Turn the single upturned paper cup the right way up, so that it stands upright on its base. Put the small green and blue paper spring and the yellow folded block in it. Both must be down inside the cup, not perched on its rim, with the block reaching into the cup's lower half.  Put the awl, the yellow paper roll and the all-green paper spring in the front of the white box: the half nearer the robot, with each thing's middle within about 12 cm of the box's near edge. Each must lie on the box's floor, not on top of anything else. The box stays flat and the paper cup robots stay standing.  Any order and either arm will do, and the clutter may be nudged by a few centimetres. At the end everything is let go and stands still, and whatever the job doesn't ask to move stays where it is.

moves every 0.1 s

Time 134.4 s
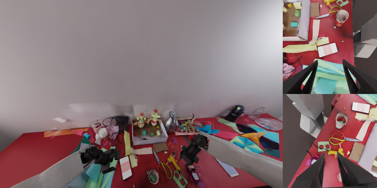C533 R573676300459586470442500581034e664597238 L460675300551586507513501401069e368597214 E500533

done
